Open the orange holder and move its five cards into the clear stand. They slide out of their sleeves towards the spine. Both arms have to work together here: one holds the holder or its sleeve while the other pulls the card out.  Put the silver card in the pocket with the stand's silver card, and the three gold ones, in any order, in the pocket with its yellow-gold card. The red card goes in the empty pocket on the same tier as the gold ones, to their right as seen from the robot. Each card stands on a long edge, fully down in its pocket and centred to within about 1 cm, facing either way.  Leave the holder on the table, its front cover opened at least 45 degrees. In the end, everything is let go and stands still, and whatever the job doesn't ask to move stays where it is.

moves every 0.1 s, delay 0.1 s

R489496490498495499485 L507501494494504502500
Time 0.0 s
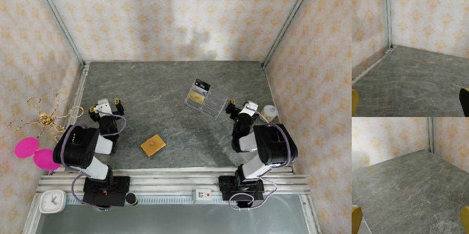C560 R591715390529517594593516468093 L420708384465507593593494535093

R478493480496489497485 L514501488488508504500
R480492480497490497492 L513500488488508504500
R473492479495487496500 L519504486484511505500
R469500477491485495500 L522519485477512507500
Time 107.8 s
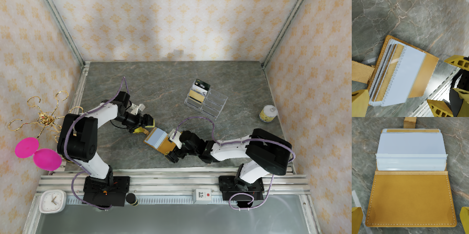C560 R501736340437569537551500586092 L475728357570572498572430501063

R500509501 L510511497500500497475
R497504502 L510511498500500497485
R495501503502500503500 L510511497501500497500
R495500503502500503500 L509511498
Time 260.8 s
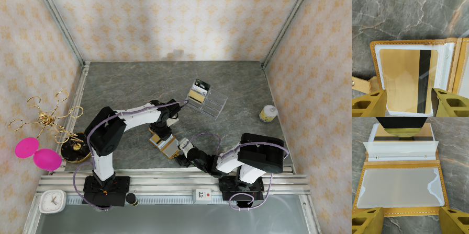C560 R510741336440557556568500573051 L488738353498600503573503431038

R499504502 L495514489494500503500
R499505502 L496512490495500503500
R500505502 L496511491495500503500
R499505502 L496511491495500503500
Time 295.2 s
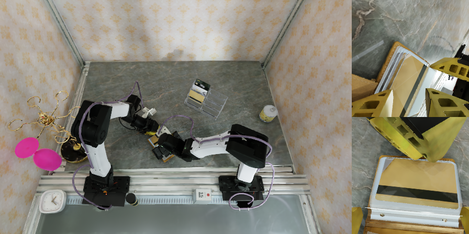C560 R490738344455575548573501568093 L485735355577561481560421490027

R505505501 L495511498499500506500
R505505502 L495511498500500506500
R505504502 L495511498500500506500
R505504501 L496510498499500505500
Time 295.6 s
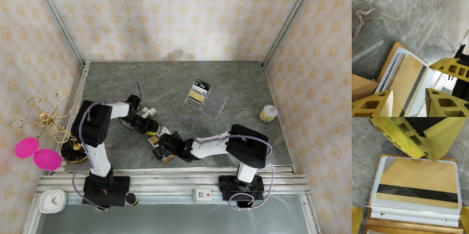C560 R490738343454575548573501568093 L485735355577561481560421490027

R505504501 L496510498499500505500
R505504501 L496510498499500505500
R505504501 L496510498499500505500
R504503501 L496510498499500505500
R504503502 L496510498499500505500
R504503502 L496510498499500505500
R504503502 L496510498499500505500
R504503502 L495510498499500505500
R504503501 L496510498499500505500
R503503501 L496510498499500505500
R503503500 L496510498499500505500
R503503500 L496510498499500505500
R503503500 L496510498499500505500
R503503500 L495510498499500505500
R502503500 L495510498499500505500
R502502499 L496510498499500505500
R502502499 L496510498499500505500
R502502499 L496510498499500505500
R501501500 L495510498499500505500
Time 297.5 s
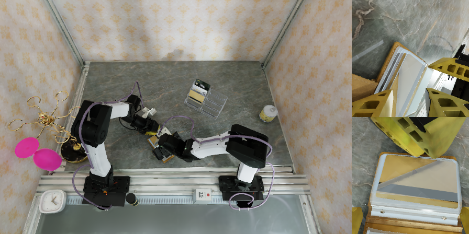C560 R490739343454575548573501568093 L485735355577561481560421490027

L495510498500500505500
L495510498499500505500
L496510498499500505500
L495510498500500505500
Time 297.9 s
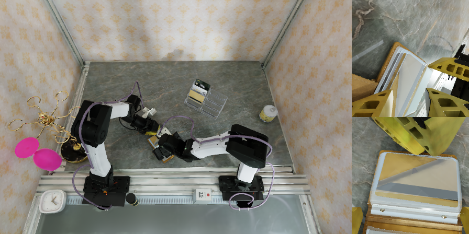C560 R490739343455576547573501568093 L485735355577561481560421490027

R501499501 L496510498500500505500
R502498501 L495510498500500505500
R503497500 L495510498499500505500
R503496500 L495510498499500505500
R504494499 L496510498499500505500
R503491500 L495510498499500505500
R503488499 L495510498500500505500
R502486499 L495510498500500505500
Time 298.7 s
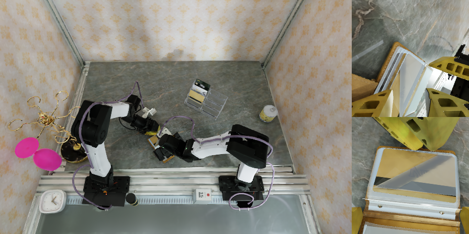C560 R492739342456577547573500568093 L485735355577561481560421490027

R502488500 L496510498499500505500
R501491501 L495510498500500505500
R501493501 L495510498499500505500
R500493500 L495510498499500505500
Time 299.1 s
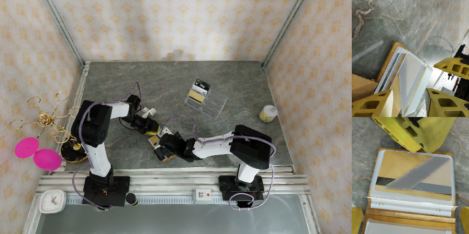C560 R492738342456576547573500568093 L485735355577561481560421490027

R500493501 L495510498500500505500
R500493501 L495510498499500505500
R499493502 L495510498500500505500
R500496501 L495510498500500505500
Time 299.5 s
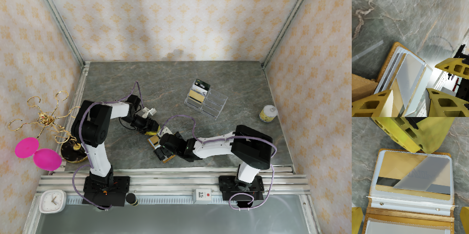C560 R492737342455576547573500568093 L485735355577561481560421490027

L495510498499500505500
L495510498499500505500
L495510498499500505500
L495510498500500505500
L495510498500500505500
R500500501500503500500 L497504500501500503500
R499501501501506500500 L499497502502500501500
R499501502500508500500 L500494502502500500500
